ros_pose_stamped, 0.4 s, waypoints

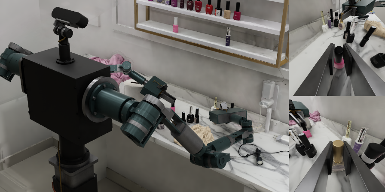R 770 -214 69, 49 83 -27, 86 -51 -1, 15. L 710 18 75, 31 -84 -44, -94 -35 0, 15. Base. Head 0 37. Camera -889 -1242 1061, 67 61 -43, 67 -74 0
right_pose: {position: {x: 0.7703, y: -0.2142, z: 0.0693}, orientation: {x: -0.694, y: -0.394, z: -0.523, w: 0.302}}
right_gripper: {position: 0.0149}
left_pose: {position: {x: 0.7102, y: 0.0178, z: 0.0745}, orientation: {x: 0.696, y: -0.486, z: 0.434, w: 0.302}}
left_gripper: {position: 0.0146}
base: {forward: 0.0000, left: 0.0000, turn_left: 0.000}
head: {pan: 0.000, tilt: 0.650}

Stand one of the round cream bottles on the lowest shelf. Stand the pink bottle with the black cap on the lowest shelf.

right_pose: {position: {x: 0.7700, y: -0.2124, z: 0.0781}, orientation: {x: -0.694, y: -0.394, z: -0.522, w: 0.301}}
right_gripper: {position: 0.0000}
left_pose: {position: {x: 0.7090, y: 0.0156, z: 0.0866}, orientation: {x: 0.696, y: -0.485, z: 0.434, w: 0.304}}
left_gripper: {position: 0.0000}
base: {forward: -0.0003, left: 0.0002, turn_left: 0.000}
head: {pan: 0.000, tilt: 0.648}
